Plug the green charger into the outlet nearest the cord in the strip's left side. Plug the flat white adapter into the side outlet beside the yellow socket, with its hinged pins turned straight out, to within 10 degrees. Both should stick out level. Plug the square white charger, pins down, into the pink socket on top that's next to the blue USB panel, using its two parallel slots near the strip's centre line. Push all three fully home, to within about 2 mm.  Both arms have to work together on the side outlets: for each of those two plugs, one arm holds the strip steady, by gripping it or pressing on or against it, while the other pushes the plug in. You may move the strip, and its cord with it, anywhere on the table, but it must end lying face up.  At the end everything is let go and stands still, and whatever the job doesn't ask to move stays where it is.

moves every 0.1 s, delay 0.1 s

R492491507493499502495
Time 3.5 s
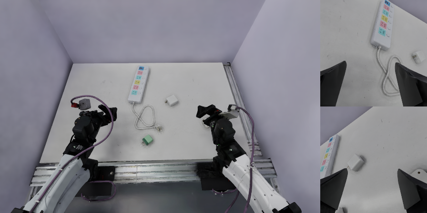C559 R558677351504518598584552487087 L433678349509523597587452504087

R485481513485498503494
R477473521479497505495
R473470525477497508500
R473480525475499509500
R473490523473499509500
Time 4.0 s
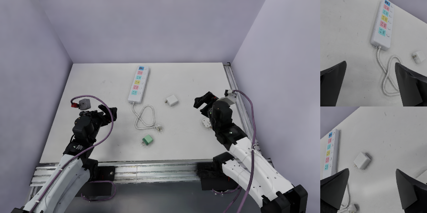C559 R549667361500543590583551476082 L433678349509524597587452504087

R474496523473501508500
R475499522473502508500
R477502521473504508500
R477503522474505508500
R479509521473507508500
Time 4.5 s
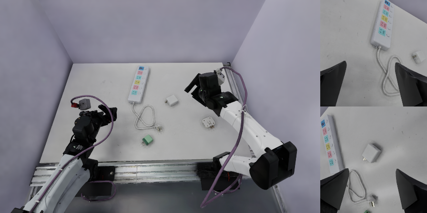C559 R538667372497567574579547461082 L433678349509524597587452504087

R480514519472508507500
R482519517472509506500
R484521516472510506500
R486526513472511505500
R487528511472512504500
